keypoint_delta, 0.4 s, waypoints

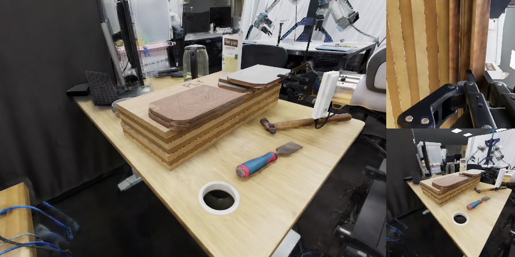R 308 196 671, -69 2 72, 0 -100 2, 15. Camera 357, -2 50 86, 100 4 0

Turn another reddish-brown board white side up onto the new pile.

R499502514499480501499511500
